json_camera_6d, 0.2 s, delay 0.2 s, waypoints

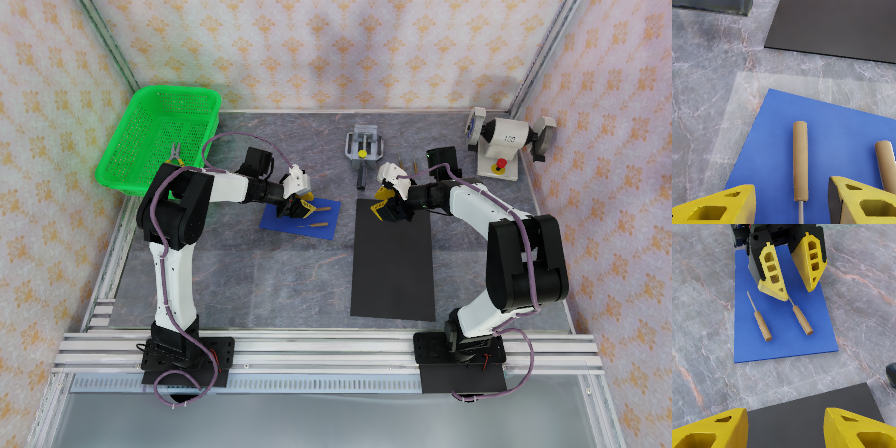R 100 -52 940, -80 7 59, 30 -81 50, 31. L -69 -57 1059, 84 19 51, 11 86 -50, 30. Camera 928, -1 -49 -87
{"right": {"position": [0.100, -0.052, 0.940], "rotation": [-0.516, -0.577, -0.633, 0.297, -0.813, 0.500], "gripper": 0.031}, "left": {"position": [-0.069, -0.057, 1.059], "rotation": [0.529, -0.475, -0.704, 0.106, 0.860, -0.500], "gripper": 0.030}}

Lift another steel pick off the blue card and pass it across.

{"right": {"position": [0.100, -0.051, 0.939], "rotation": [-0.522, -0.574, -0.630, 0.299, -0.816, 0.495], "gripper": 0.032}, "left": {"position": [-0.058, -0.046, 1.073], "rotation": [0.531, -0.472, -0.703, 0.102, 0.860, -0.500], "gripper": 0.030}}
